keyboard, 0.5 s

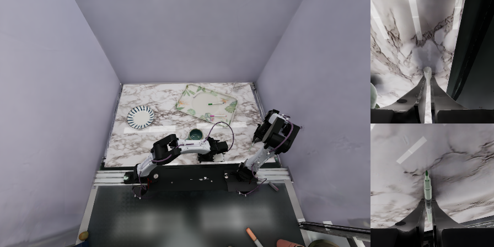R 485 946 398, 1 100 -2, 80 -1 -59, 9. L 96 946 269, 0 100 1, -1 1 -100, 8. Camera 959, 0 87 49, 100 0 0

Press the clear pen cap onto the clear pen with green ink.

R> a10 r53 i7 q1 l2 x9 L> r44 s2 i3 e2 l7 x8
